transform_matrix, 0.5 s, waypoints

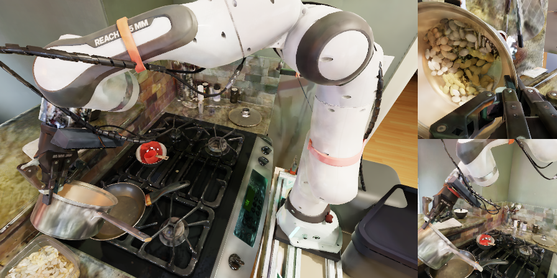R 577 368 303, 3 61 -79, 7 79 61, 6. Camera 156 477 699, 28 -70 -66, -93 -37 0
matrix: -0.997 0.067 0.033 0.577 0.074 0.787 0.612 0.368 0.015 0.613 -0.790 0.303; gripper: 0.006

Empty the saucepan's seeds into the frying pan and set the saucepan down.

matrix: -0.996 0.067 0.052 0.580 0.085 0.738 0.669 0.382 0.006 0.671 -0.741 0.310; gripper: 0.000
